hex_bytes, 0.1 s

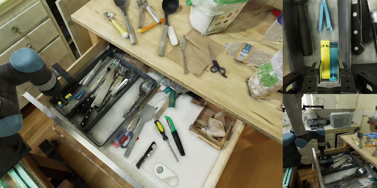R -340 720 336, 0 100 0, 74 0 -67, 23. Camera 612, 0 89 45, 100 -1 0

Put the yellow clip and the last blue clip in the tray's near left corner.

805805802800800800FF6
